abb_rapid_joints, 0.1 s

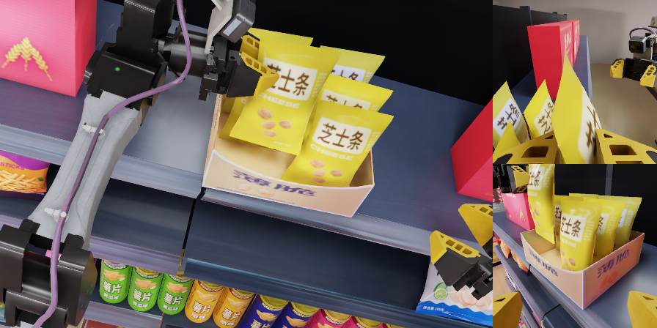R joints -19 56 62 -7 -69 0, 280 -212 428, 65 76 -1, 76 -65 -1, 69. L joints -5 105 120 -10 81 -4, 398 80 504, 7 -100 1, -100 -7 0, 18. Camera -174 155 984, 64 -10 -76, 13 -96 24
T_ROB_R: MoveAbsJ [-18.7,56.0,62.5,-7.2,-68.5,0.1], vmax, fine, tool0;
T_ROB_R: g_MoveTo 68.9;
T_ROB_L: MoveAbsJ [-4.9,105.4,119.8,-9.6,80.8,-4.3], vmax, fine, tool0;
T_ROB_L: g_MoveTo 17.6;

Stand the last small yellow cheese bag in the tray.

T_ROB_R: g_MoveTo 69.2;
T_ROB_L: MoveAbsJ [-4.3,103.6,109.2,-4.1,82.9,-2.4], vmax, fine, tool0;
T_ROB_L: g_MoveTo 14.8;
